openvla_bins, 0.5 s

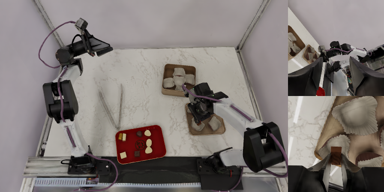R 270 118 969, -9 28 95, 88 -42 21, 19. L -158 -217 839, 94 -33 -6, -6 0 -100, 51. Camera 969, -3 -49 -87

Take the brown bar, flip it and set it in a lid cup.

129 135 136 128 128 128 37 128 128 128 128 128 128 153
